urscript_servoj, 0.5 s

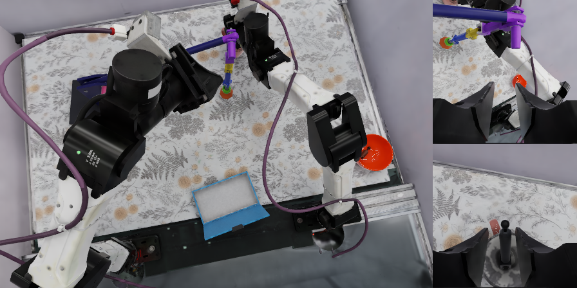R joints 17 129 93 14 3 2, 609 -126 110, 91 22 -36, 24 -97 -1, 35. L joints -39 99 124 -55 5 -52, 327 -15 396, 63 -60 -50, -11 -70 71, 28. Camera 116 9 883, 18 -3 -98, -18 -98 0
servoj([0.2962, 2.2489, 1.6248, 0.2506, 0.0503, 0.0397]) # right
rq_move(157) # right
servoj([-0.6873, 1.7291, 2.1667, -0.9617, 0.0843, -0.9140]) # left
rq_move(177) # left

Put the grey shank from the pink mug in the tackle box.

servoj([0.2874, 2.2482, 1.6245, 0.2341, 0.0410, 0.0279]) # right
rq_move(156) # right
